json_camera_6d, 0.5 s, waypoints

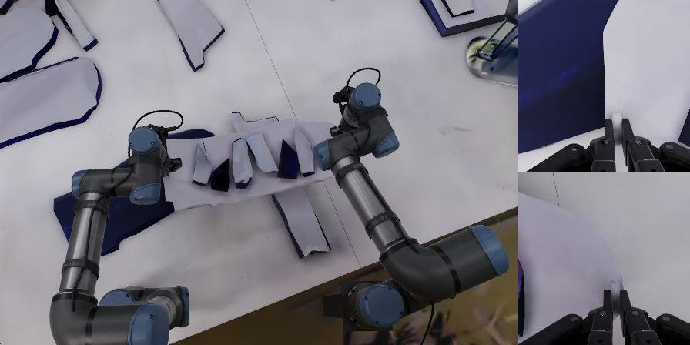R 284 -118 1554, 0 27 96, 97 -24 7, 8. L -298 0 1522, 0 27 96, 98 -17 5, 9. Camera 1657, 0 -27 -96
{"right": {"position": [0.284, -0.118, 1.554], "rotation": [-0.247, -0.934, 0.259, 0.969, -0.237, 0.068], "gripper": 0.008}, "left": {"position": [-0.298, 0.000, 1.522], "rotation": [-0.183, -0.947, 0.265, 0.983, -0.175, 0.054], "gripper": 0.009}}

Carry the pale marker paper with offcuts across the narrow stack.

{"right": {"position": [0.482, -0.089, 1.546], "rotation": [-0.066, -0.961, 0.270, 0.998, -0.064, 0.017], "gripper": 0.000}, "left": {"position": [-0.114, -0.073, 1.544], "rotation": [-0.007, -0.961, 0.276, 1.000, -0.006, 0.005], "gripper": 0.000}}
